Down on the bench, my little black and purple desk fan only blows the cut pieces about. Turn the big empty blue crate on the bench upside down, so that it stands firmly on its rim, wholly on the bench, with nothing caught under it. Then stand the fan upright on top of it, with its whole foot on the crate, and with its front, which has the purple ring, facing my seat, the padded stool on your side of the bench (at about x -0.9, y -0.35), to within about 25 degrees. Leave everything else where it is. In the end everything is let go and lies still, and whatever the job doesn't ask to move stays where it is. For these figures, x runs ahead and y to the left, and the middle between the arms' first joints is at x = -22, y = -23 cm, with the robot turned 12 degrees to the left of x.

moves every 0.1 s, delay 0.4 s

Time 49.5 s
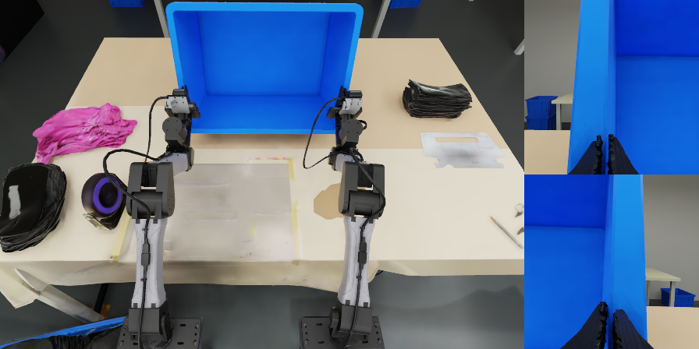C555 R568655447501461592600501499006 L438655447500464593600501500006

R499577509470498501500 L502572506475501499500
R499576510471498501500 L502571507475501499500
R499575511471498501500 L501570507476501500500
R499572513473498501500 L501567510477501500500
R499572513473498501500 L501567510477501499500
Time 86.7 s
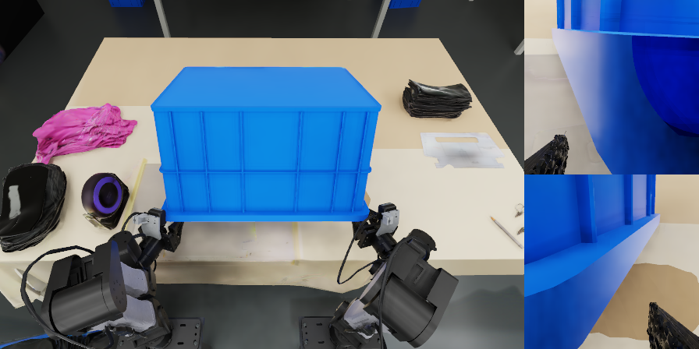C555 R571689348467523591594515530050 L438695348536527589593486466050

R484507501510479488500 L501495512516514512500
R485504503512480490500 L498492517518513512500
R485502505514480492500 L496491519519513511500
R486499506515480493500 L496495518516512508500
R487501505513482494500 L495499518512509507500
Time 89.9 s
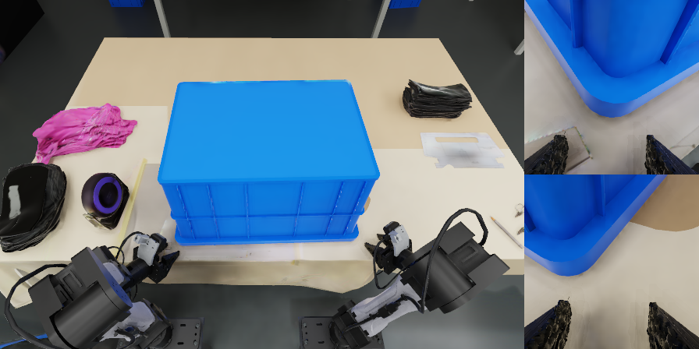C555 R584708333453554570584502554050 L434710328551554568583490445050

R491496502505493499500 L485482518513502507500
R493497503505494499500 L485483517512502507500
R495498503505496499500 L489486515510502505500
R495499503504497500500 L494489510508502503500
R496499503504498500500 L498493506506501501500
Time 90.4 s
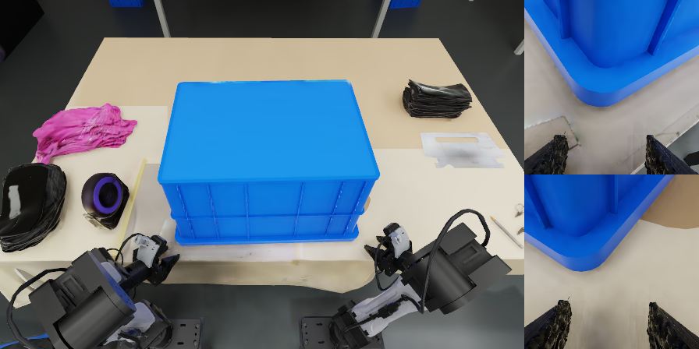C555 R582707331451555568582504556050 L435710326552555565582490444050

R496499503503499501500 L499496504504500500500
R497499502 L499497503
R498499501
hold
hold
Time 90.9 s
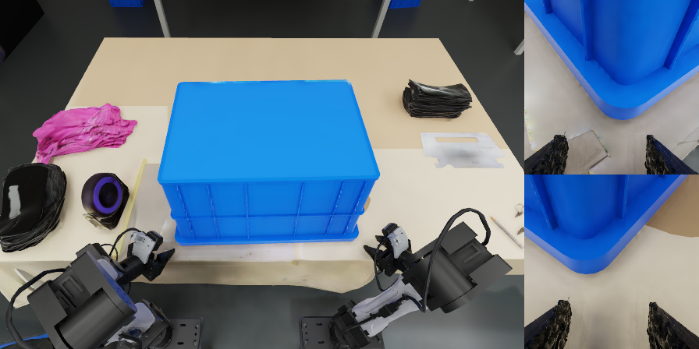C555 R582707332449553568580500560050 L432707330550553569581498442050

L501502499
L501502498
L501502498
L501502498
L502502498
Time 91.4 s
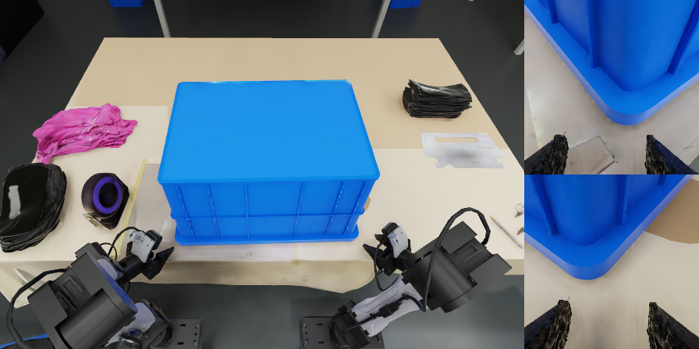C555 R581706332449552569580500560050 L431706331550551570581501442050

L502502498
L502502498
L502502498
L502502498
L501502498
hold
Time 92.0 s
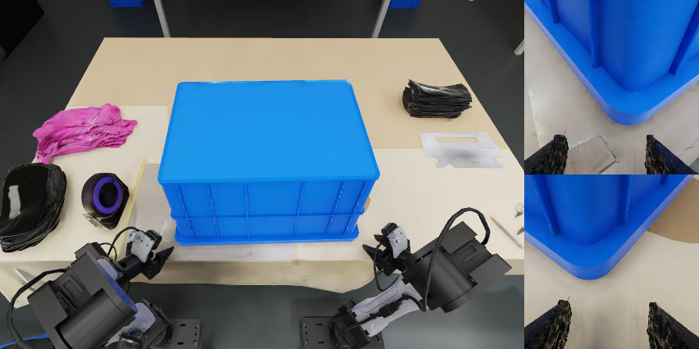C555 R581707332448551568580500560050 L431706331550551570581500442050

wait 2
R503497499499501499500 L492493498500496501500
R505493498498502499500 L483485497500492500500
R509485495497504498540 L468470494501485500540
R513477493496505497540 L458459493500480499540
R517467490494507495525 L449452496502479498525
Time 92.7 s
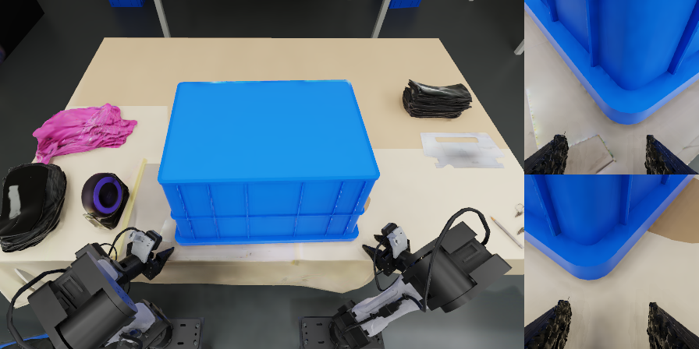C555 R581707332448551568580501560050 L431706330550551570582500443050

R521461487492509495505 L449452497503481496505
R519457486491511495500 L448459501504484493500
R514456486489512496500 L446463506506486492500
R509456486488512498500 L443467511508489492500
R508455487488513498500 L440468514509489493500
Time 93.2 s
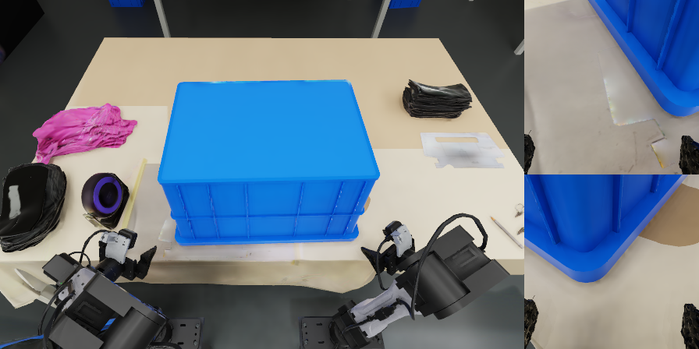C555 R583701331452553570582500557092 L414694328528550582594505465092

R507460487489513499500 L443469514510491496500
R506465487489512499500 L446470514510492499500
R505473488490510500500 L456474512509494500500
R506478489491509499500 L463478511508495500500
R505485491493507499500 L475483508506497501500
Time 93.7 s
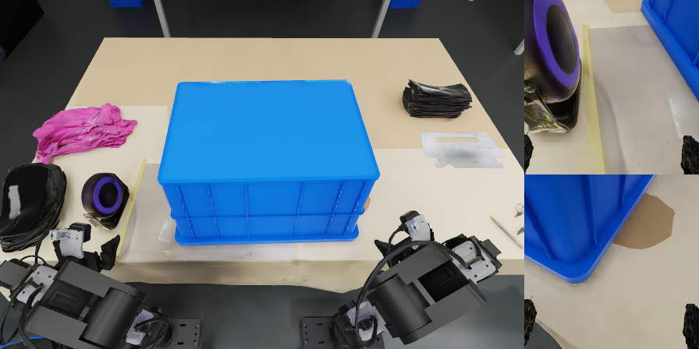C555 R588685329465561571589498546093 L392683329515543589599499484093

R505489492495505498500 L483486506504498502500
R506491494497503497500 L487489505503499502500
R507491495498503496500 L489490504503500503500
R507491495498502495500 L490490504502500503500
R508491495498502495500 L490490504502500503500
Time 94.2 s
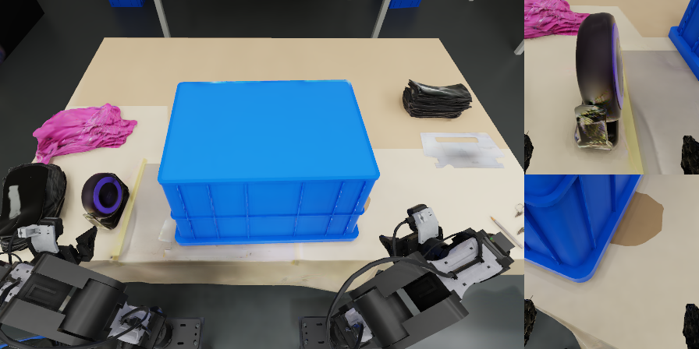C555 R588677327469566569592503538093 L379677332509536593600497492093

R506492496498502495500 L492492503502500503500
R503495497499501497500 L495496502
R501499498 L498500501
hold
hold
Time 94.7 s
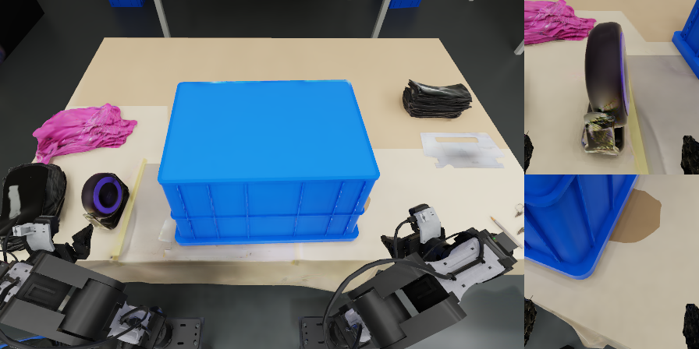C555 R589676326471567568593502537093 L377675333507535593600498493093

hold
hold
hold
hold
L501505507503500498500
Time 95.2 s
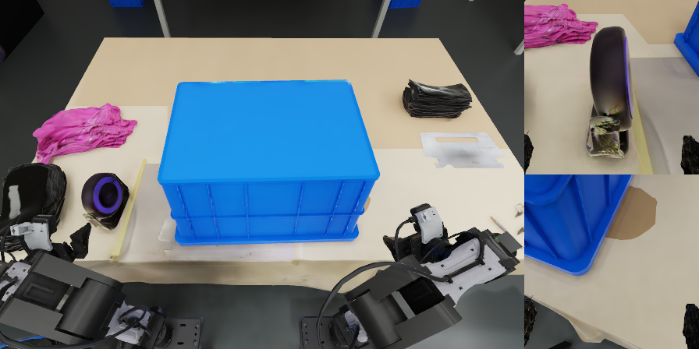C555 R589675325473568568593501536093 L376675333507534594600499493093

L501510515506500496500
L504520529511500492500
L509530540515501488500
L510525549516501490500
L505510554516500496500
L503496552515500502500
L503492548513498504500
L499490535510496504477
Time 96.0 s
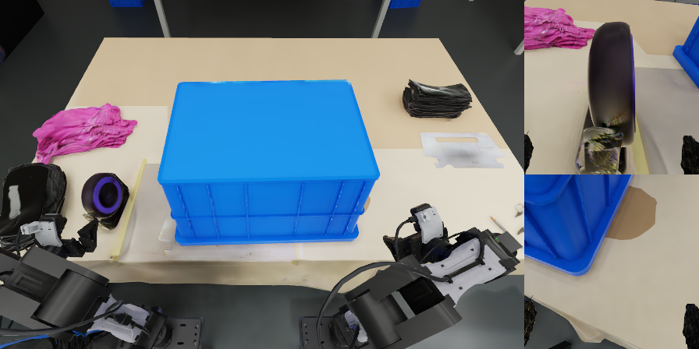C555 R589675325473568568593501536093 L377683341510525596599489492093

L493489527508494505477
L490489518505494505460
L492493513503494504460
L494497508502494502460
L495499506501495502460
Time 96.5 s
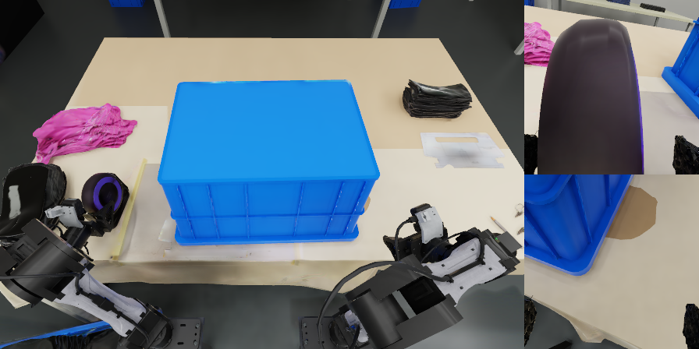C555 R589675325473568568593501536093 L381687358518512598598485484078

L496499505501495502460
L497500505501495503460
L496500505501495503490
L497500505501496503490
L497499504500496502490
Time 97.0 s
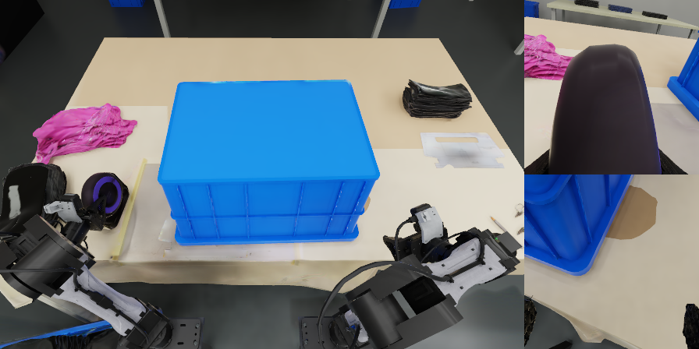C555 R589675325473568568593501536093 L380685361516509598598487485042

L497499502500497502490
L498499501500498502490
hold
hold
hold
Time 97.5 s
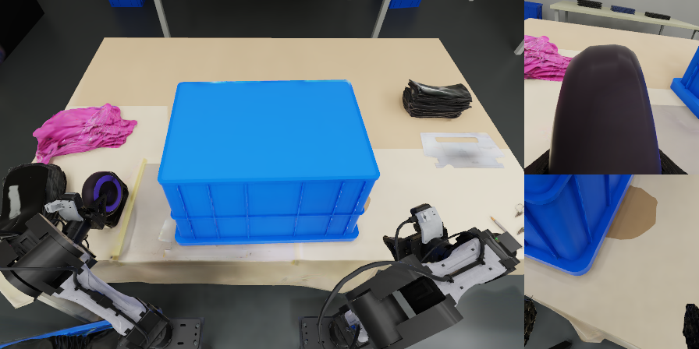C555 R589675325473568568593501536093 L379685362514508599598487487042

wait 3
L499490499
L499481499
L499463498
L500446498
L506423500503503502490
L510407502504506502490
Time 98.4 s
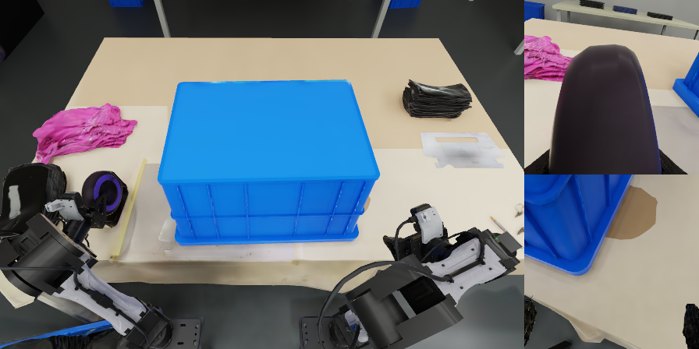C555 R589675325473568568593501536093 L379685363513509599599487489042

L514399505504508502490
L520399507502511500490
L526404506501512498490
L530408504499513496490
L539411502499516496490
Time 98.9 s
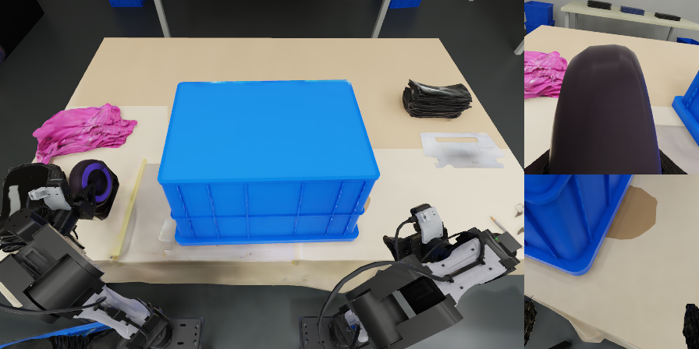C555 R589675325473568568593501536093 L378666362509510599599489492042

L547410501500518496490
L561413500501520497490
L572417498501522498490
L580421495501524498490
L584423493502525498490
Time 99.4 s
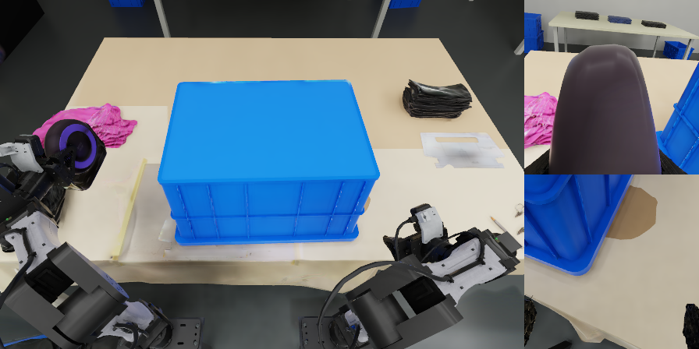C555 R589675325473568568593501536093 L383633367516510598598490485042

L589433490502528499490
L592442488502530499490
L595458485501533498490
L595472485501534498490
L593485486500536497490
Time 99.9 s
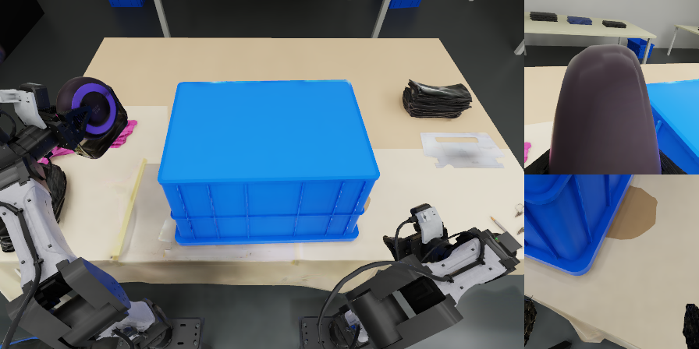C555 R589675325473568568593501536093 L405607373537511592593489464042

L592490487500536498490
L589489487501536498490
L589487484503536498490
L588487482504536498490
L586488481504536498490
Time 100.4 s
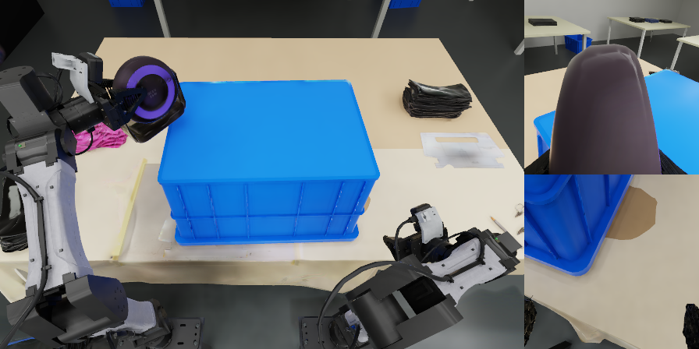C555 R589675325473568568593501536093 L442597373569511572573489432042

L585491481504535498490
L582496481503534497490
L572498481502530497490
L561497482502527497490
L544492483503522496490
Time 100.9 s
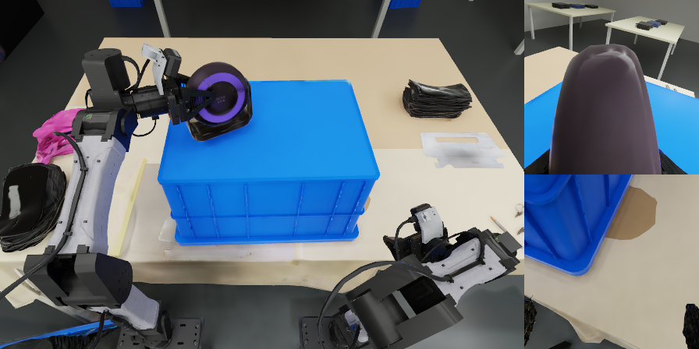C555 R589675325473568568593501536093 L479600374592512538540487409042

L532488482504519496490
L516488482503515496490
L507491483503512496490
L502495483501510496490
L500499484501509496490
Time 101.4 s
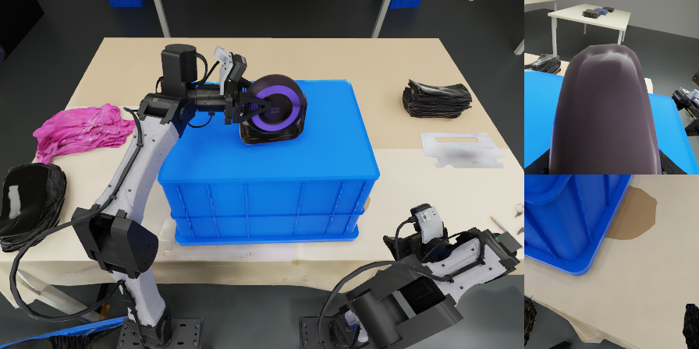C555 R589675325473568568593501536093 L506607374598513511513486402042

L500501484500509496490
L500503484499507497490
L500503486497507498490
L500504487495506499490
L500504488494506500490
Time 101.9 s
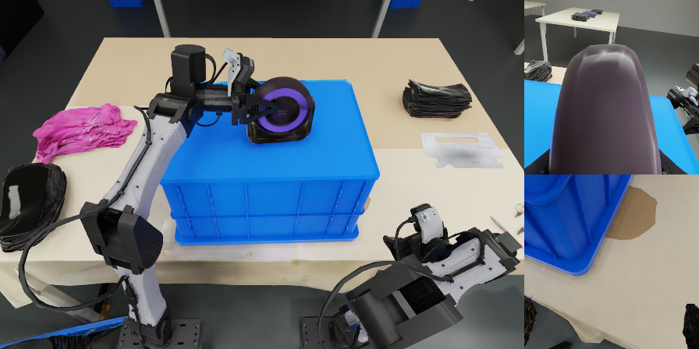C555 R589675326473568568593501536093 L509607373599511506507491401042

L500504488494506500490
L500504488494506500490
L500504488494506500490
L500504488494506500490
L500504488494506500490
L500504489493505500490
L500504490493505500490
L500504491493504500490
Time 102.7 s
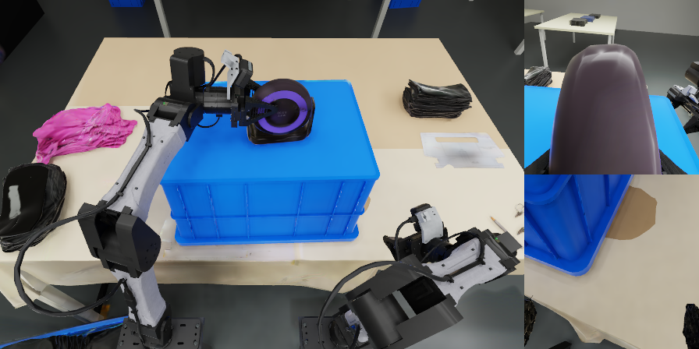C555 R589675326473568568593501536093 L509607372599510505506495400042

L500503492494503500490
L500503494494502500490
L501503497495501500490
L501503499495500501490
L501503500495500501490
